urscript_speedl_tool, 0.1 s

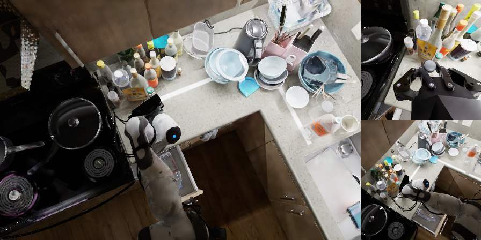R -165 1259 372, -43 71 56, 79 0 61, 40. Camera 1464, 1 97 23, 100 -1 0

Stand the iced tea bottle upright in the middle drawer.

speedl(in_tool([0.099, -0.004, -0.112, 0.00, 0.00, 0.00]), a=5)
rq_move(255)
